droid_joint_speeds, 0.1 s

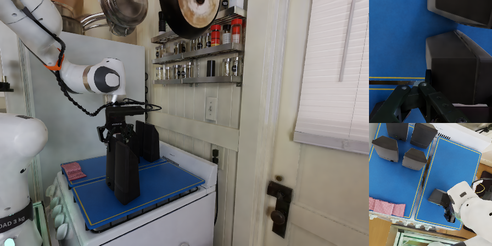R joints 46 -34 -30 -157 -20 125 -58, 343 103 202, 0 0 -100, -100 0 0, 59. Camera 72 -646 444, 63 75 -17, 77 -64 3

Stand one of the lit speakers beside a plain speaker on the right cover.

[-0.03, -0.11, 0.04, -0.06, -0.01, -0.06, 0.04, 0.00]
